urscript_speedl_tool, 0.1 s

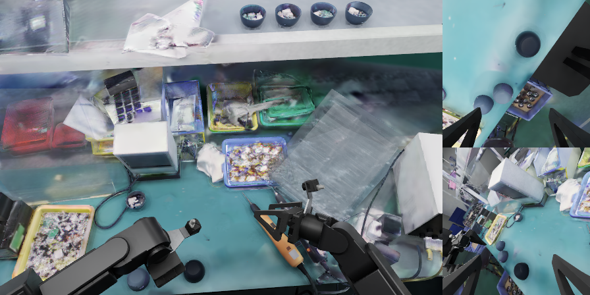R 106 714 281, -84 30 46, 52 71 48, 82. L -137 774 184, -1 100 0, 55 0 -83, 77. Camera 940, 0 84 54, 100 0 0

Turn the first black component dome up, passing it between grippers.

speedl(in_tool([0.000, 0.000, 0.000, 0.00, 0.00, 0.00]), a=5) # right
rq_move(45) # right
speedl(in_tool([0.000, 0.000, 0.000, 0.00, 0.00, 0.00]), a=5) # left
rq_move(56) # left
